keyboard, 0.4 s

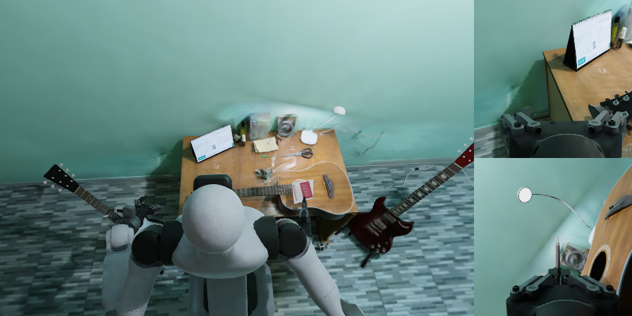R 324 1201 485, 10 -4 99, 36 93 0, 5. L -401 1177 481, 18 59 79, 98 -1 -21, 90. Camera 1383, 0 86 51, 100 1 0

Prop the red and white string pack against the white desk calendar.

R> a6 r3 w6 q1 l2 x5
